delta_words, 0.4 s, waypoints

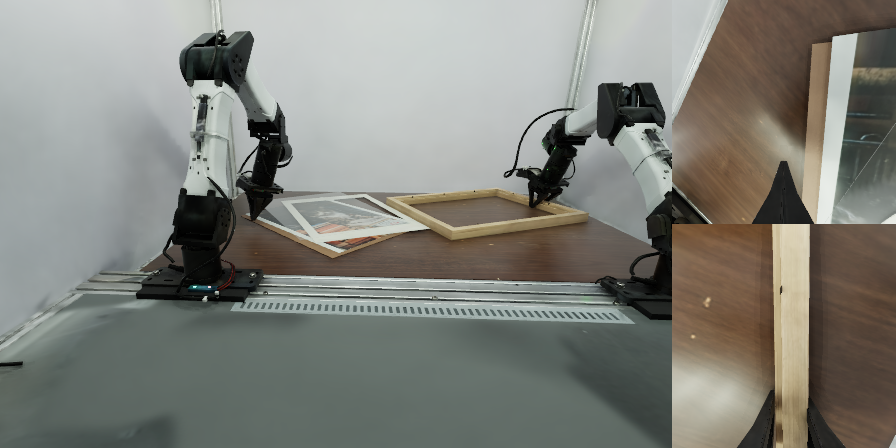R 630 289 1084, -11 94 33, 95 0 32, 26. L -215 270 895, -28 96 -2, 74 23 64, 0. Camera 303, 0 31 95, 100 0 0

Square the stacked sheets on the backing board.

R right 0 close 14 L down 21 near 1 tipaway 0
